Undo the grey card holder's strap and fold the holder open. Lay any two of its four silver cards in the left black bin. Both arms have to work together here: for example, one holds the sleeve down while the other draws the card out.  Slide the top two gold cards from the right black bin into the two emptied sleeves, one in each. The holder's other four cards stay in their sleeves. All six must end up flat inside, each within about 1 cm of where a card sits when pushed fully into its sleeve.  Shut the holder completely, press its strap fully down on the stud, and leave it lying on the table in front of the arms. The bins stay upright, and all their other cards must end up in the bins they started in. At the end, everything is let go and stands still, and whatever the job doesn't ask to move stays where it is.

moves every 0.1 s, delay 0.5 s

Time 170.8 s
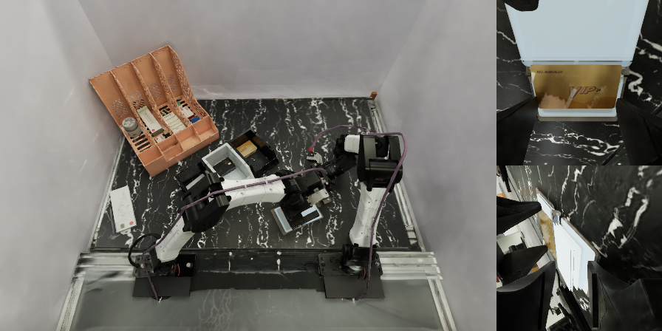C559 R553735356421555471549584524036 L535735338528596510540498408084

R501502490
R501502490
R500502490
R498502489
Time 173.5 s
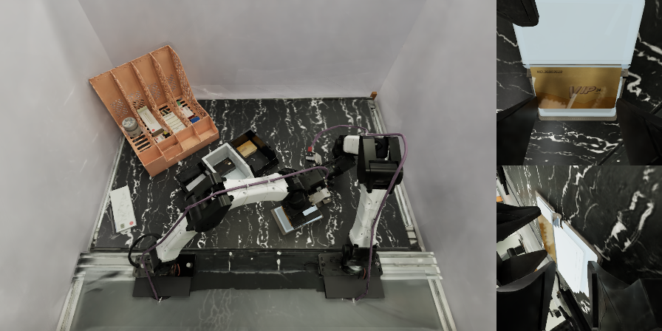C559 R552735355422556472551583525036 L536734338525596509540498408084

R499502489 L507501504501500497500
R499502489 L507501503501500497500
R499502489 L507500503501500497500
R499502489 L507499502501500497500
R499502489 L506499502
R499503489 L505499502
R499502489 L504499502
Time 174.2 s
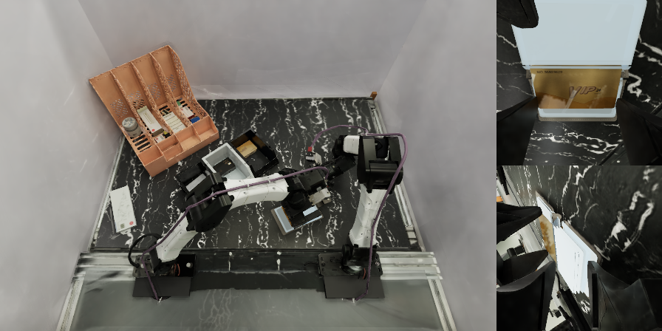C559 R552735355422556472551583525036 L536735338525596509540498408084

R499502489 L504499502
R499502489 L504498501
R499502489 L504498501
R499502489 L504499501
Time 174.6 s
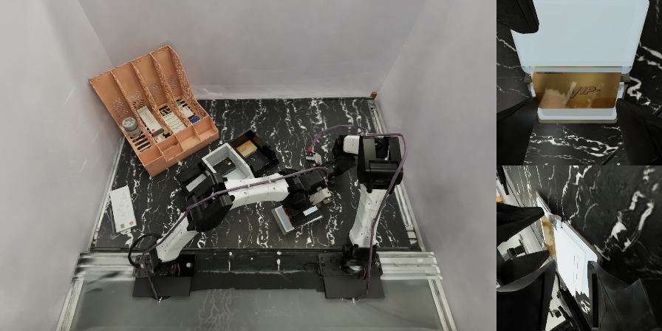C559 R552735355422556472551583525036 L537735339526596509540498408084

R499502489 L503499502
R499502489 L503499502
R499502489 L503498501
R499502489 L504499501
R499502489 L503499501
R499502489 L501499500
R499502489 L499499499
R499502489 L497499498
R499503489 L495497498
R499502489 L493496497
R499503489 L492496496
R499503489 L490495495
R499503489 L488494495
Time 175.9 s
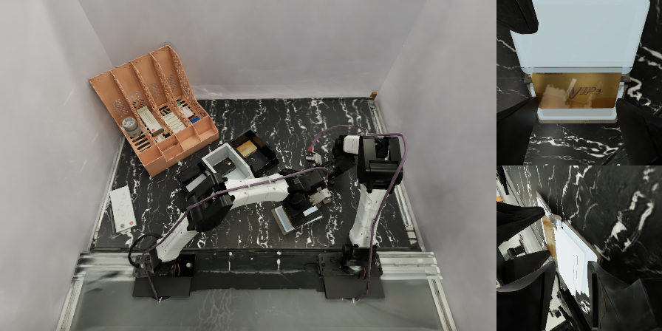C559 R552735355422556472551583525036 L537736338526596509540498408084

R499503489 L489494495
R499503489 L489494495
R499502489 L489494495
R499503489 L489494495
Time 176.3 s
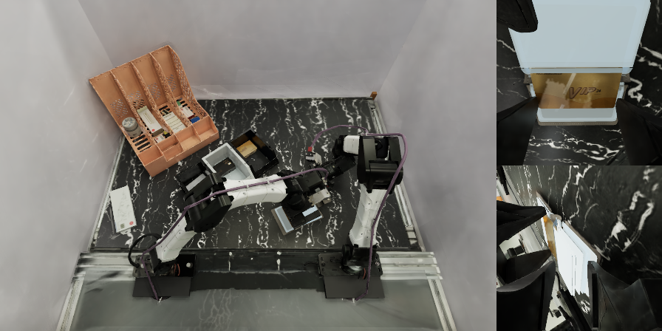C559 R552735355422556472551583525036 L537736338528595510540498408084

R499503489 L489494495
R499503489 L489494495
R499503489 L489495495499500503500
R499503489 L489495496499500504500
